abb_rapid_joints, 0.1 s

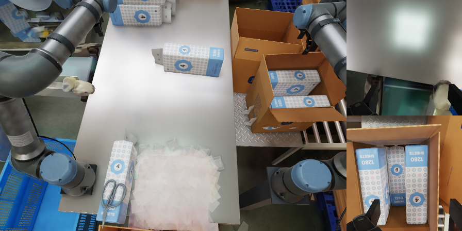R joints -83 -100 -88 -82 90 -85, 577 -536 588, 0 0 -100, 100 2 0, 88. L joints 72 -68 72 -94 -90 62, 660 402 595, 0 0 -100, -99 -16 0, 88. Camera -201 27 1415, 44 2 -90, 3 -100 -1
T_ROB_R: MoveAbsJ [-82.7,-100.4,-87.5,-82.3,90.4,-84.7], vmax, fine, tool0;
T_ROB_R: g_MoveTo 87.6;
T_ROB_L: MoveAbsJ [72.1,-68.0,72.1,-94.3,-89.7,62.1], vmax, fine, tool0;
T_ROB_L: g_MoveTo 87.6;

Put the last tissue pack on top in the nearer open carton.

T_ROB_R: MoveAbsJ [-72.0,-109.1,-77.9,-83.1,90.4,-72.0], vmax, fine, tool0;
